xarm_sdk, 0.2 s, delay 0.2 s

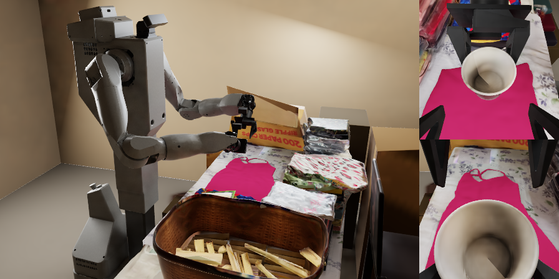R 524 94 260, -6 87 -49, 100 7 1, 56. L 521 156 304, 6 -80 -59, -100 -7 0, 83. Camera 1041 -1637 961, -34 88 -34, 93 36 0
right.set_servo_cartesian([524.1, 93.7, 260.0, 178.5, -60.9, 95.4])
right.set_gripper_position(528)
left.set_servo_cartesian([520.8, 155.9, 303.8, -179.6, -53.7, -86.0])
left.set_gripper_position(784)

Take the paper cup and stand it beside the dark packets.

right.set_servo_cartesian([522.8, 93.7, 258.4, 178.8, -60.9, 95.1])
right.set_gripper_position(510)
left.set_servo_cartesian([520.8, 149.3, 303.5, -179.1, -53.9, -86.5])
left.set_gripper_position(790)
